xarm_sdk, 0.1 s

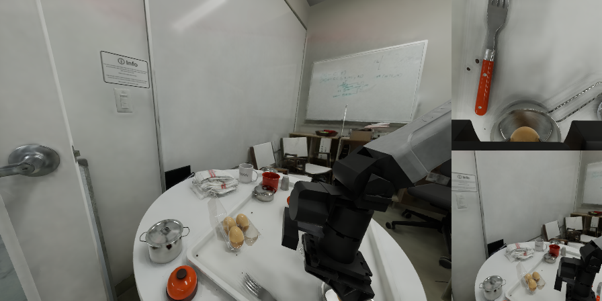R 362 206 56, 7 2 -100, 32 -95 0, 35. Camera 411 535 400, 62 -74 -25, -76 -64 2
arm.set_servo_cartesian([362.2, 205.6, 56.1, 179.8, -4.1, 18.5])
arm.set_gripper_position(399)

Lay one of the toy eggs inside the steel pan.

arm.set_servo_cartesian([362.2, 205.6, 56.1, 179.9, -4.1, 18.5])
arm.set_gripper_position(601)
